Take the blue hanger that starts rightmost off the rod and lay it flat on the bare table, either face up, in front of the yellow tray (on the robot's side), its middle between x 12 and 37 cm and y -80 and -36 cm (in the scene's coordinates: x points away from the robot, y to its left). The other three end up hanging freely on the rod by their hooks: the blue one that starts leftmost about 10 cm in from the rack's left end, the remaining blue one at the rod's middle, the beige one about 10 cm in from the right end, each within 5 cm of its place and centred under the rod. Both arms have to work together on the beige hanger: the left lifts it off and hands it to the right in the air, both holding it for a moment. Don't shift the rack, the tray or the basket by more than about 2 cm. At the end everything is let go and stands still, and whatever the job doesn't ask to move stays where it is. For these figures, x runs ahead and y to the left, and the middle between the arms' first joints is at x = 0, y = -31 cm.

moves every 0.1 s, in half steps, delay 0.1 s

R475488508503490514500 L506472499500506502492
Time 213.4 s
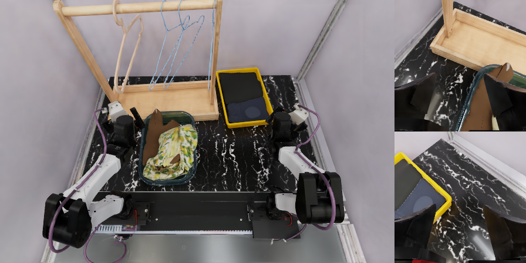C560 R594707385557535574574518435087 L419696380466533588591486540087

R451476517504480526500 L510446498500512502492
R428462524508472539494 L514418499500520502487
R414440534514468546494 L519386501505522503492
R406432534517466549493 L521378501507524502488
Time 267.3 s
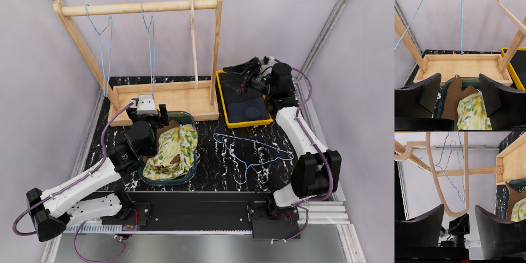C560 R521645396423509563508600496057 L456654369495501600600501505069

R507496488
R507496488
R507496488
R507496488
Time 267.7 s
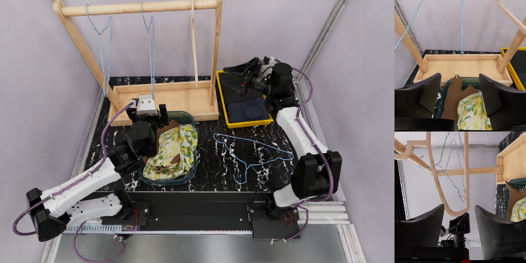C560 R521645395423509563508600496057 L456654369495501600600501505069

R504496493
R501498498
hold
R500504502
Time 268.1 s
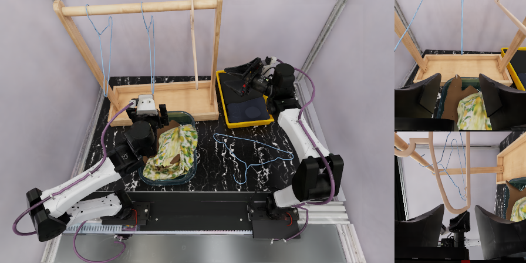C560 R522644394423509563508600497057 L456654369495501600600501505069

R500504502
R500504502
R500504502
hold
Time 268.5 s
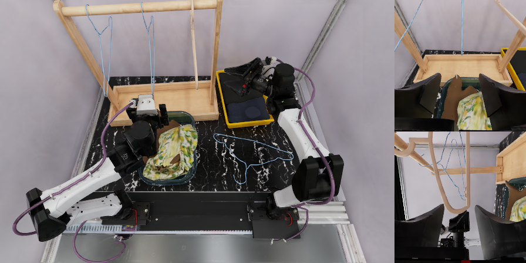C560 R522644394423509563509600497057 L456654369495501600600501505069

hold
hold
hold
hold
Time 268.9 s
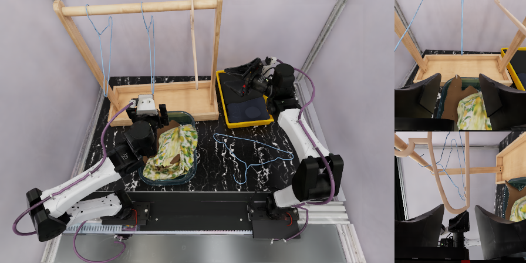C560 R522644394423509563509600497057 L456654369495501600600501505069

hold
hold
hold
hold
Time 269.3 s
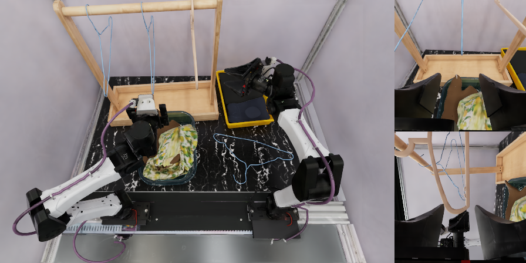C560 R522644394423509563509600497057 L456654369495501600600501505069

done
